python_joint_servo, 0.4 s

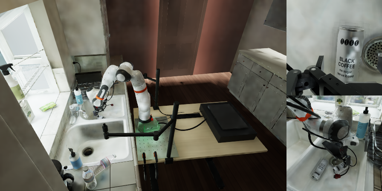R joints -6 14 -13 -136 -7 144 16, 446 -177 -98, -14 -9 -99, 48 86 -15, 88. Camera 128 1158 1090, -8 -80 -59, -99 10 0
arm.servo_j([-0.109, 0.241, -0.222, -2.372, -0.118, 2.506, 0.276])
arm.gripper.move(0.088)

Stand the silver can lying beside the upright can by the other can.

arm.servo_j([-0.113, 0.292, -0.211, -2.324, -0.081, 2.495, 0.288])
